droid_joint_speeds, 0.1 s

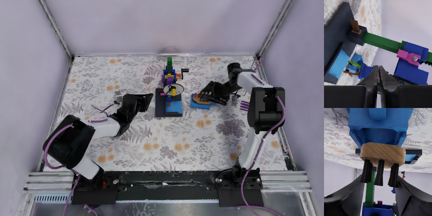R joints -1 113 80 -47 -29 100, 403 -196 84, 15 49 -86, -98 17 -8, 46. L joints -33 89 33 34 -12 -101, 369 77 136, 88 -30 -35, 36 -3 93, 2. Camera -192 20 958, 51 0 -86, -1 -100 0

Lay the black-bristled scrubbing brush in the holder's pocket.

[0.01, -0.01, -0.12, 0.12, 0.01, 0.03, 0.60, 0.00, 0.00, 0.00, 0.00, 0.00, 0.00, 0.98]
